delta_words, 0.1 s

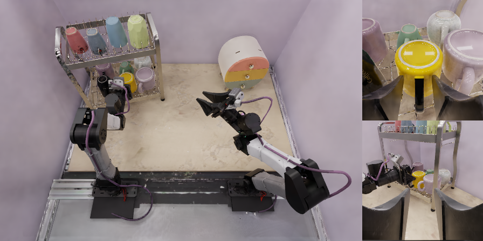R 89 633 460, -74 -37 57, 61 1 79, 36. L -290 822 663, 0 0 100, 100 1 0, 43. Camera 954, 1 87 49, 100 -1 0

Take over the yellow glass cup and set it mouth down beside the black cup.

R tipaway 0 close 1 L down 23 near 12 tipnear 3 tipleft 1 open 1
